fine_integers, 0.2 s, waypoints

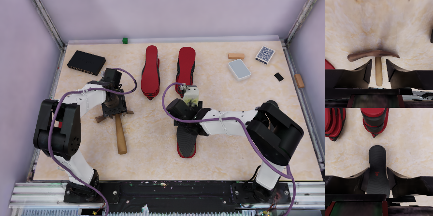R 299 -50 44, 72 0 -69, -2 -100 -1, 58. L 319 242 35, 29 5 -96, 21 -98 1, 46. Camera -165 15 956, 49 3 -87, 1 -100 -3
29913,-5040,4406,-28830,308,-12345,5762,31942,24203,3496,-30698,-3265,-4662,4634

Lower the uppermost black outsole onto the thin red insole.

29819,-4956,3736,-28903,308,-12070,2977,31141,24359,1643,-30662,-3369,-4049,4530
